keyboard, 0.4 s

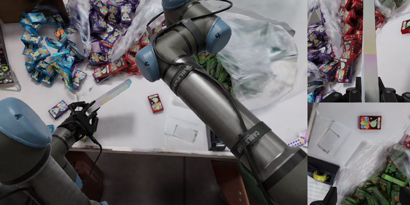R 102 753 499, 14 99 1, -34 4 94, 88. L -225 910 420, 38 44 81, 57 59 -58, 23. Camera 1023, 0 90 43, 100 0 0

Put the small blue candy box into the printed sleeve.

R> d23 r6 s2 j6 L> a1 f9 w8 k17 e6 j1 x23
